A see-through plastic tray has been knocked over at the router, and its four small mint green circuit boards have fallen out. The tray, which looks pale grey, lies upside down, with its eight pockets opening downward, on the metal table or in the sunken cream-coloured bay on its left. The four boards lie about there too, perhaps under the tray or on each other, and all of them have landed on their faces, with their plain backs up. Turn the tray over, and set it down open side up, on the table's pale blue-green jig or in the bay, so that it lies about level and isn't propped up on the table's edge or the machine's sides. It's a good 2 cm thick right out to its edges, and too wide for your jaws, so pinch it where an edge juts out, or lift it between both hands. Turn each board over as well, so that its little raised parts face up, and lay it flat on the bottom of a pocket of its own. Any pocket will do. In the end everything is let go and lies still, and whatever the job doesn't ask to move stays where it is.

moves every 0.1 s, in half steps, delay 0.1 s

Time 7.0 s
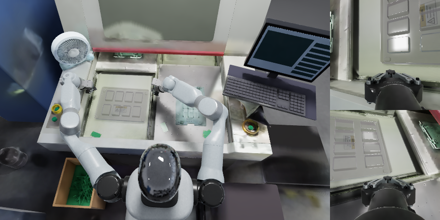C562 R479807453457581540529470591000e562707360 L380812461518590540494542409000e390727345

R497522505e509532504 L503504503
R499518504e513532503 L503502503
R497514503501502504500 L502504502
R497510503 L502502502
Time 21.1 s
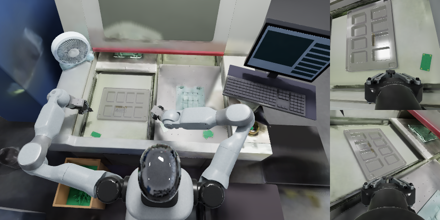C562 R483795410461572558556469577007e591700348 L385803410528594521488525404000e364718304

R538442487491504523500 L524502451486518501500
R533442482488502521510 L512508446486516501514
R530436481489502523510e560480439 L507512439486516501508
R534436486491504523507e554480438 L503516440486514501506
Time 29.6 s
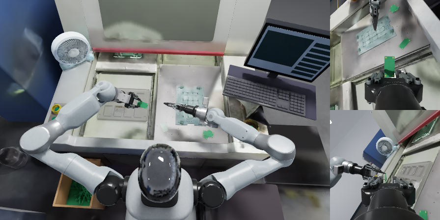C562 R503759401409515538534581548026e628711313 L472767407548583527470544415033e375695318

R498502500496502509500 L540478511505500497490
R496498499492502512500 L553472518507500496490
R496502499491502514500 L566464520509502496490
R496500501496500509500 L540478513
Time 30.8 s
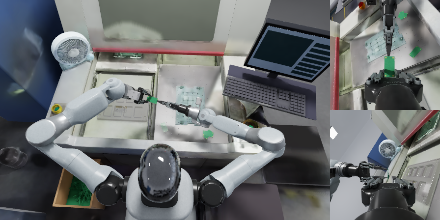C562 R492760405408509538526586544026e622713323 L483761410550581531471549418033e380692324

R487502505
R488502503
R489502505
R490502502
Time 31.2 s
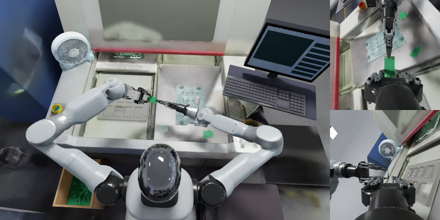C562 R490761406408509538526586544026e620713325 L483761410551581531471549418033e380692324

R493500504500500500493
R493502504500500500493
R492500502500500500476
R494500501500500500480
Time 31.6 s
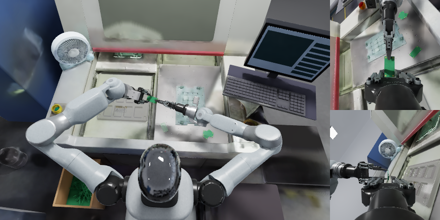C562 R489761406408509538526586544016e620713326 L483761410551581531471549418033e380692324

R496500501500500498489
R496500499
R495498497
R495498497
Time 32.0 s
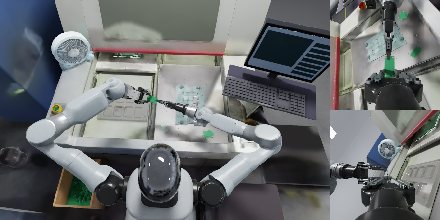C562 R489761407408509539527586543002e619713327 L483760410551580531471550418033e380692324

R495500497
R495500497
R497500497
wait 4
L500498498500500500522
L500496498500500500522
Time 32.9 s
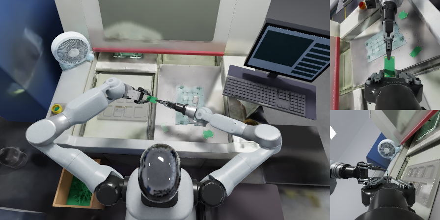C562 R489761407408510539527586543002e619713327 L483761410550581531471549418034e380692324

L490482492500500500520
R506502507 L481468488500500500507
R506502507 L472450484
R505502505 L466442479
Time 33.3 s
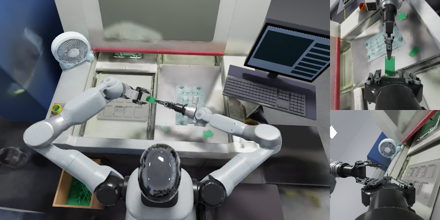C562 R488761406408509538527586544002e619713327 L480756408550581530471549418053e378692321

R503502503542498484499 L477462491501502494500
R503502503583494467499 L492490500498504490500
R500502502595490460499 L493506506495504489500
R501502504595492460499 L493504506495506489500
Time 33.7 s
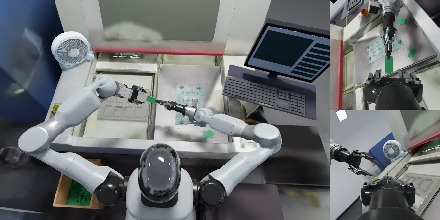C562 R488761406408509538536557574002e618711328 L477751406555579528471550418053e375693317

R503502505596492462499 L491504506495506489500
R503504503593492460499 L494502508496504491500
R503502505593492460499 L494500508496504491500
R501498504596492462499 L495500507497506488500
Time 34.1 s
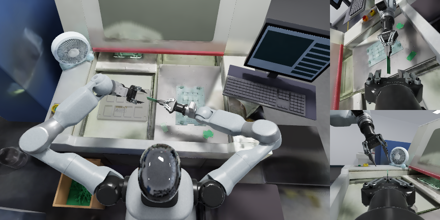C562 R489761407408509538536483592002e616706329 L477752407562575523471549418053e374696318

R503500503596492462499e500498500 L492502508497504488500
R503500503596492462499e505508497 L492504508495504489500
R504494507600492461499 L493502506495506489500
R501494504602490460499 L492502508495506489500
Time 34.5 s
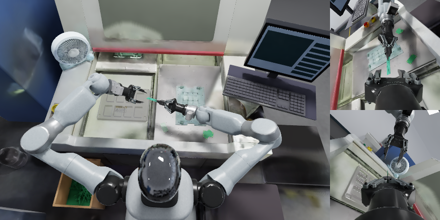C562 R489762408408509538516420557002e615703330 L477752407569570518471549418053e374698318

R501490504600490461499 L494502508498504490500
R501492504596492462499 L494502508498504490500
R500492502596492462499 L495502505495506489500
R497496497594490462499 L492504508495506489500
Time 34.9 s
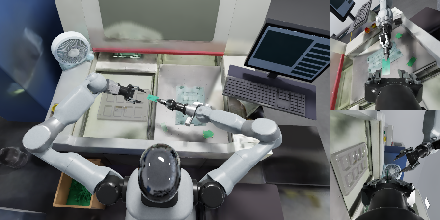C562 R489760409408509538481404478002e614702330 L476753408576564512471549418053e374701320

R497496497553494480499e483476508 L510514510499502494500
R497500497511498495499e489484507 L525522511
R499502496 L530526505
L523524501
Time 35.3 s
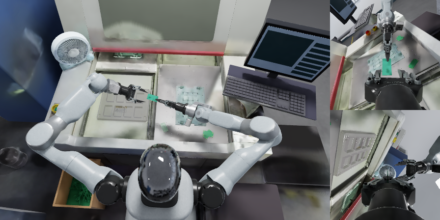C562 R489759408408509538474414456002e612699331 L479755409578562511472550418053e375702323

L513516501
L511512502
L511514504
L511514502
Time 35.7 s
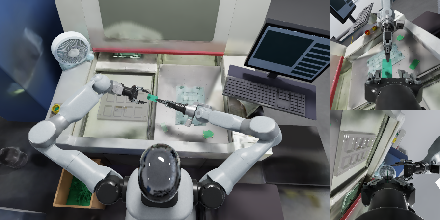C562 R489759408408509538474414456002e612699331 L482758410578562511471550418053e376702325

L508512500
L506510501
L506510501
L502508502
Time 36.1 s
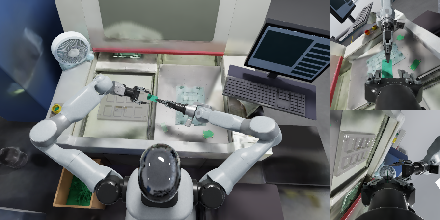C562 R489760408408509538474414456002e612699331 L484760410578562511471550418053e377702326

L502506502500500500493
L502506502500500500493
L502506502500500502460
L502506502500500502460
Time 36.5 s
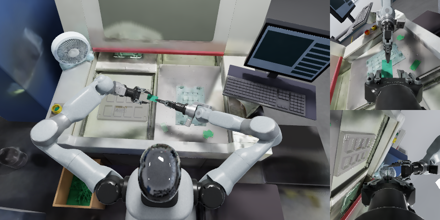C562 R489760407408509537474414457002e612699331 L485760410578562511472550418039e377702327

R501498504 L500506500498500502461
R501496506 L500506498498500502467
R501496506 L499506496498500500467
R501496504 L499506496498500500467
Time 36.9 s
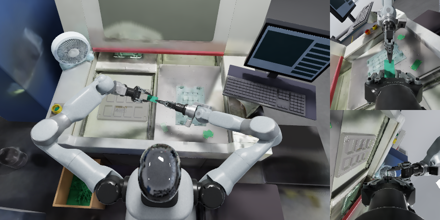C562 R489760408408509537474414457002e612699330 L485760411578562511472550418033e378702327

R501496504 L499506496
R501496504 L499506496
R501496504 L499506496
R501498504 L499506496
R500498502 L499504496
L499504496
L499504496
L499504496
L499506496
L499506496
L499504496
R500498502502500500525 L499504496
R502498502502500500525 L499506496
R514502489498498500520
R525510476496498499506 L501492504
R547506471 L495488503
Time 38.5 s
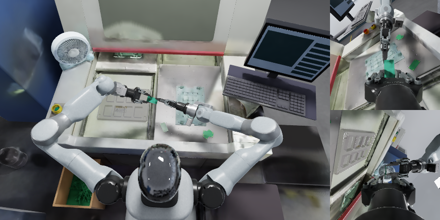C562 R492758408408508539474414456026e615699327 L485762409577563510471548417033e378702327

R557502462 L486482503
R559504464 L484482502
R530520469499498488500 L490488502468474495490
R506536472499500476500 L497492503436446490490
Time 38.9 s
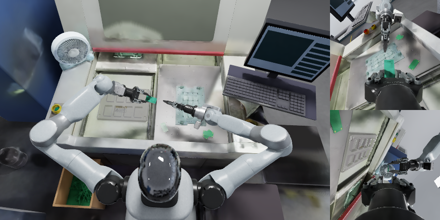C562 R502758404408509539472415456026e620698320 L483760409577563510475545414033e377702326

R495540468499500469506 L495500503424438491490
R494542466499498469506e488456491 L497500503424438491490
R495542468497498470507e482454494 L497500505424438491490
R497542470499500467500 L498498502426438490490
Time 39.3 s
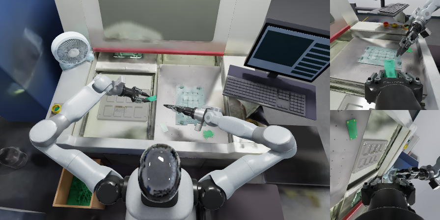C562 R503765401413527540455422456031e620692317 L483760410577563510519492402033e377701325

R497540468499500469505 L485522507461450499490
R496540466499500469500 L475546508492462508490
R497542468499500467505 L474558502498466511490e486484466
R497542468497500470500 L477560499499468513490e494472473
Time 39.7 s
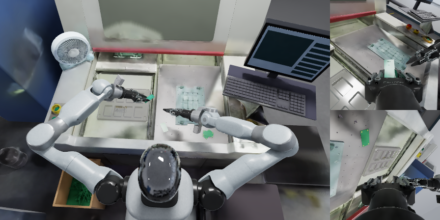C562 R503771397422545542438434457036e616684316 L479766413572566522552470420033e374703322

R499542467497500470505 L474560502501468514490
R501544469499500467500 L475558500501468512490
R499542469499500469505 L476556501500468510490
R499540467499500469500 L476558501500468510490e509480502
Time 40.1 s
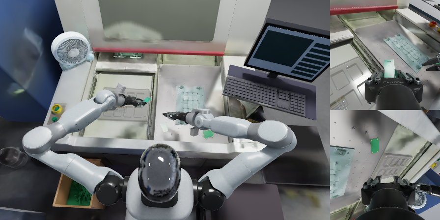C562 R504779394434561544425449458041e609676318 L472777415558572539573477435033e373700318

R497540468499498469505e437452521 L475560500499468513490e515472511
R497538468499498469500e430454524 L473560500499468515490
R503542470499500467505 L476556503501468512490
R501540469499500467500 L476562501499468513490
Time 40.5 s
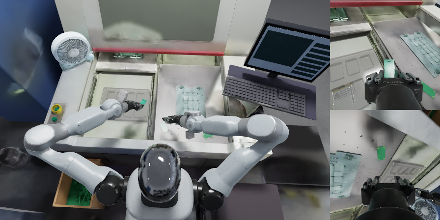C562 R504785390449573545415466460046e597668322 L466789417540575552588484456033e375698320

R499540469499500469505 L476560501499468513490
R500540471499500469500 L474560502499468513490
R502542471497500470505 L474558502499468513490
R502540473498498474500 L478550503500472510490
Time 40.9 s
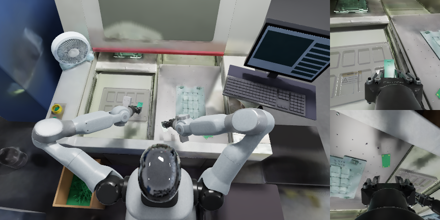C562 R504792386467582546409485461051e583663327 L460801418519578559597493479033e380698328

R502530481500498482500 L488534503502482508490
R503528485499500488500 L492530502499488504490
R504526489498500492500e504526526 L495526503498492502490
R504526491499498494500e516532527 L493524506500494502490
